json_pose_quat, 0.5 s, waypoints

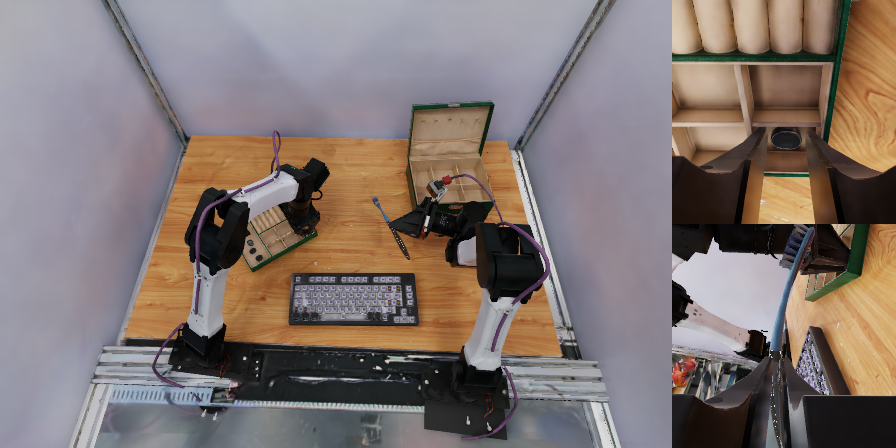R 354 -115 134, 21 98 2, 29 -4 -96, 9. L 374 137 22, 18 17 -97, 65 -76 -1, 28. Camera -146 -47 954, 50 9 -86, 13 -99 -3
{"right": {"position": [0.354, -0.115, 0.134], "rotation": [0.692, -0.698, -0.029, -0.179], "gripper": 0.009}, "left": {"position": [0.374, 0.137, 0.022], "rotation": [0.049, -0.931, -0.341, -0.116], "gripper": 0.028}}

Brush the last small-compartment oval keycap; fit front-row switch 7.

{"right": {"position": [0.348, -0.089, 0.139], "rotation": [0.697, -0.698, -0.047, -0.158], "gripper": 0.000}, "left": {"position": [0.374, 0.137, 0.043], "rotation": [0.049, -0.932, -0.341, -0.115], "gripper": 0.000}}
